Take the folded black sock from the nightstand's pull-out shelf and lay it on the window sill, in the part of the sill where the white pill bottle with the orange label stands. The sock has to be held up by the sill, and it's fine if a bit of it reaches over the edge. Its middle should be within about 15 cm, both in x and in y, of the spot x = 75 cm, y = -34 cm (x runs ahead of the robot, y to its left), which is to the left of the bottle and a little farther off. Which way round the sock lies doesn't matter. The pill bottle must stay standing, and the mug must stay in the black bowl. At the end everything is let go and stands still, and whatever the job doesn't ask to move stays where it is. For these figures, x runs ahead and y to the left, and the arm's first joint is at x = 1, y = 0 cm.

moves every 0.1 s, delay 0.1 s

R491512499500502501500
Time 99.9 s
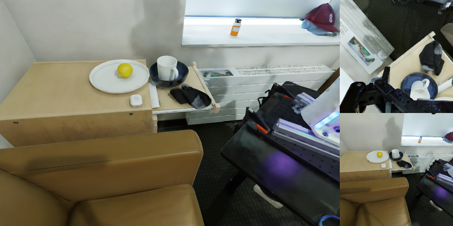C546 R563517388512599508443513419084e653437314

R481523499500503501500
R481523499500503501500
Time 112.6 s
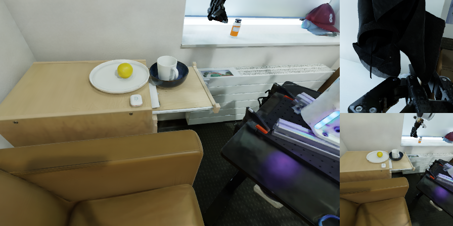C546 R559573495473594523517528405019e616454389

R499502533499494503490
R498508534498495503490
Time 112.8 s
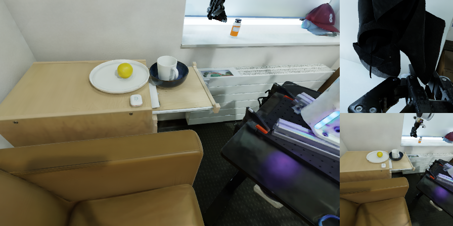C546 R560574501472593523519528406019e617457392

R496512536498496503490
R496515540498496503490
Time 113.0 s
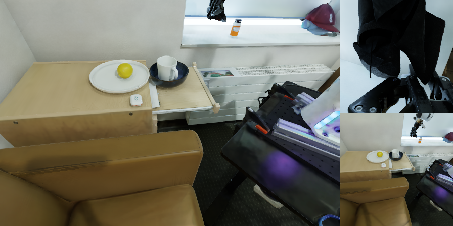C546 R560575506471593523519529406019e617461395

R494524540497497502490
R492532537496497501490
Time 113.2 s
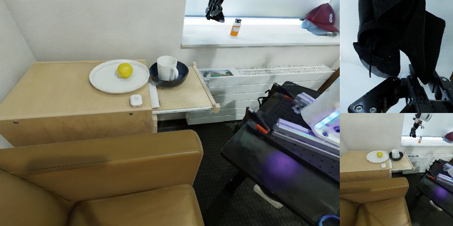C546 R559578511471593522519528406019e616465399

R492527527497497501490
R486527509497497500490
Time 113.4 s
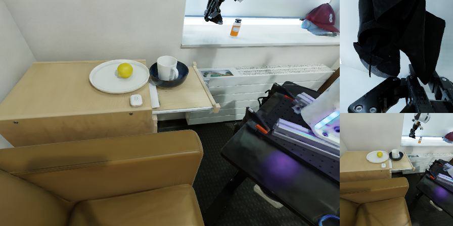C546 R559582515470593521519527406019e615471402

R480526493496497500490
R479519486496497500490
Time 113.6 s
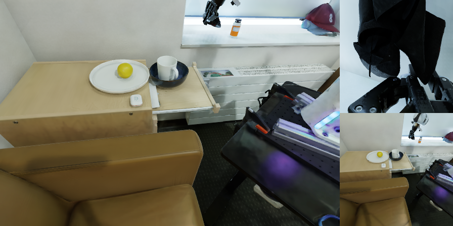C546 R557587517470593520520526406019e614476405

R481517482496498500490
R485515482
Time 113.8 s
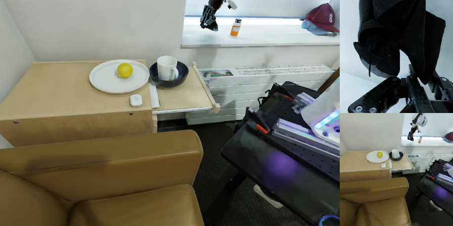C546 R554591514470594518521524405019e613478406

R489515483
R492514484498500500490
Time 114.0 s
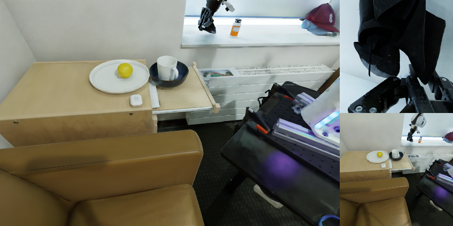C546 R551594512470594516522523405019e612479406

R495510487
R497508490
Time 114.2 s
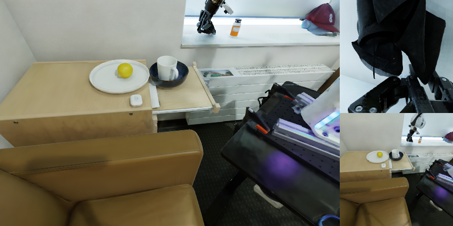C546 R550597510471594515522522405019e611479406

R498506492
R498506493
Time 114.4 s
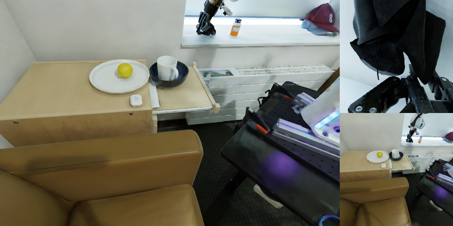C546 R549598508471595514522521405019e610480406

R498506493500500500490
R498506493
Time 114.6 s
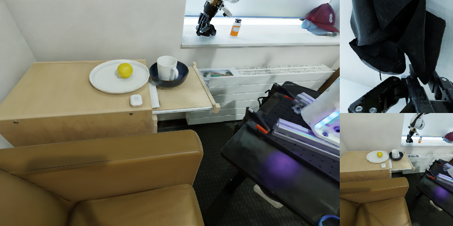C546 R549600508471595514522521405019e610480406

R498506493
R498504494499500500490
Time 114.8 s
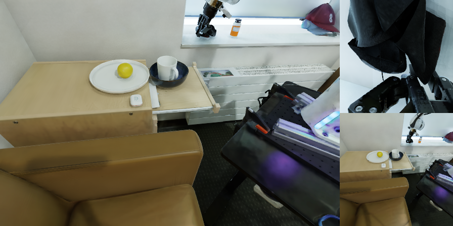C546 R549601507471595514522521405018e610481406

R499502495
R500499497
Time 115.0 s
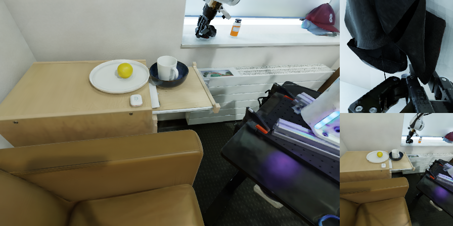C546 R548602506471595514522521405018e610481406

R500498498
R500497498
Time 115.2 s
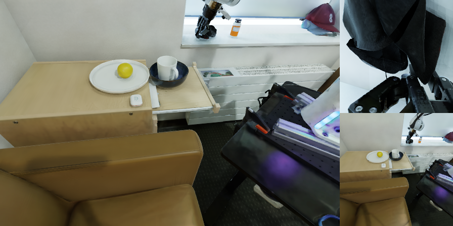C546 R548603506471595514522520405018e609481406

R500497498
R500497498
R501497498
R501497498
R501497498
R501497498
R501497498
R501497498
R501498498
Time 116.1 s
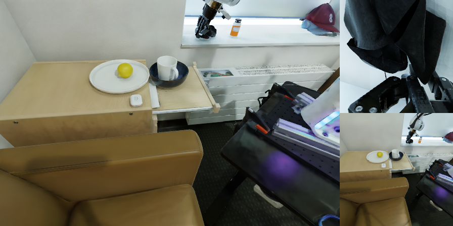C546 R548602506471595514522521405018e610481406

R501499498
R501500498
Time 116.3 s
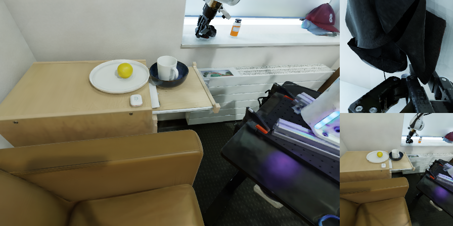C546 R548602506471595514522521405018e610481406

hold
hold
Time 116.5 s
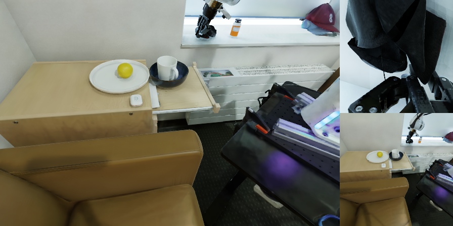C546 R548602506471595514522521405018e610481406

hold
hold
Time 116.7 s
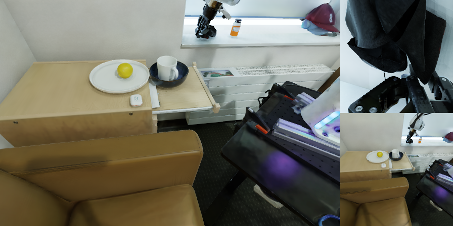C546 R549602506471595513522520405018e610480406

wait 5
R499500500500500500525
R499500500500500500525
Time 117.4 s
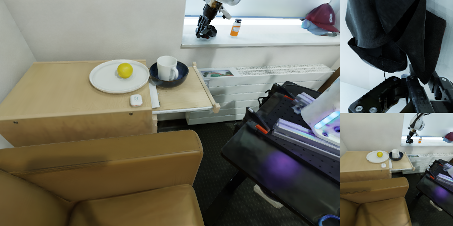C546 R549602506471595513522520405018e610480406

R498500500500500500525
R499500500500500500517
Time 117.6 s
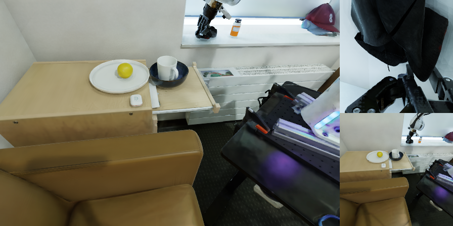C546 R549602506471595513522520405031e610480406

R499500500500500500508
hold
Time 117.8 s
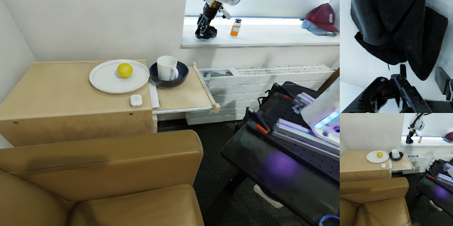C546 R549602506471595513522520405043e610480406

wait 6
R501492499
R502484497
R505468494
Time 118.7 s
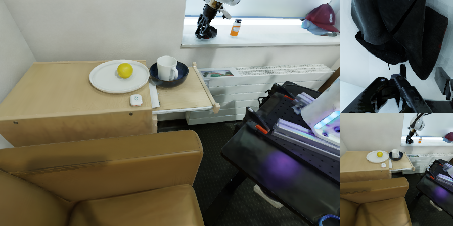C546 R549601506471595514522521405043e610480406

R508454489
R511442485499500500519
